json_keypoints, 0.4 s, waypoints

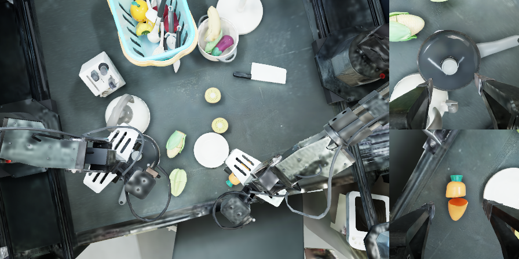R -235 -79 75, -17 23 -96, 81 58 -1, 62. L -114 182 108, -12 -12 -99, -69 72 0, 54. Camera -118 20 727, 5 -2 -100, -22 -97 0
{"right": {"points": [-213.9, -106.9, 189.7, -268.1, -103.0, 75.1, -201.4, -55.2, 74.6]}, "left": {"points": [-99.9, 196.2, 225.9, -140.0, 209.0, 107.5, -88.6, 155.2, 107.6]}}

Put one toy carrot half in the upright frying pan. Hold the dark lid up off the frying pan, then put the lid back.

{"right": {"points": [-220.1, -99.5, 140.6, -273.5, -97.4, 25.5, -206.1, -49.9, 24.6]}, "left": {"points": [-100.4, 188.3, 185.7, -139.6, 203.8, 67.4, -93.2, 146.7, 67.4]}}
